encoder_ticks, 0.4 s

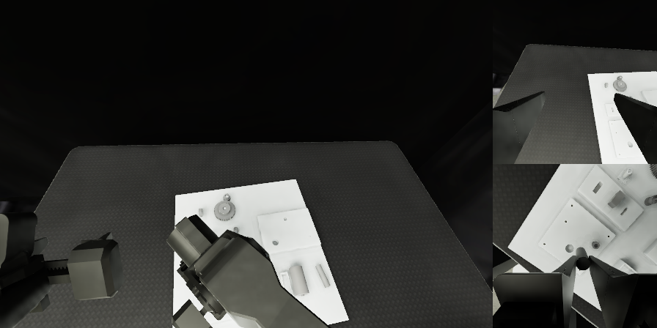R joints 44 119 103 -66 -1 0, 309 50 91, 8 10 -99, 69 -72 -1, 14. L joints 0 71 75 -45 -1 -1, 354 254 277, 75 2 -66, 3 -100 1, 86. Camera 232 25 602, 61 -6 -79, -7 -100 3
2546,3401,3219,1293,2040,2049,14,2052,2854,2900,1533,2039,2035,86

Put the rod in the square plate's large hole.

2578,3390,3207,1295,2040,2048,9,2052,2854,2900,1533,2039,2035,86
